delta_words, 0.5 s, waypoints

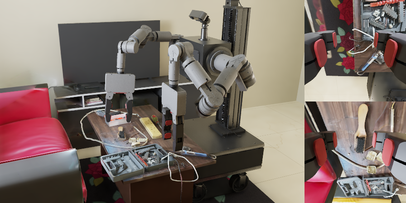R -211 770 1785, -6 99 -15, 98 9 19, 106. L 96 713 1369, -1 100 0, -31 0 95, 106. Camera 870, 0 34 94, 100 0 0

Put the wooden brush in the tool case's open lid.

R left 5 up 8 away 177 tipaway 8 cw 1 tipright 4 close 1 L right 0 tipaway 0
